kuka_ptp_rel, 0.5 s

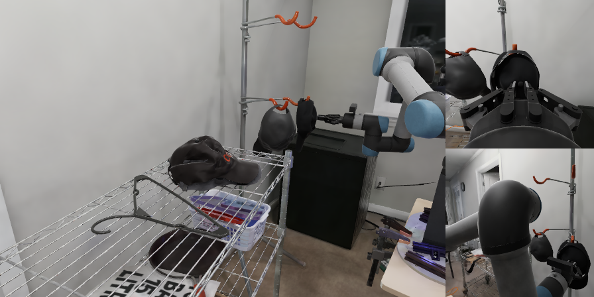R joints -236 -20 99 -259 -22 0, 615 -267 34, 98 20 0, 20 -98 0, 19. Camera 38 1210 406, 60 -72 -34, -77 -64 0

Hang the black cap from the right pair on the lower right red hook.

PTP_REL {A1 0.36, A2 0.79, A3 -0.86, A4 0.08, A5 -0.36, A6 0.00}
GRIP(0.1)
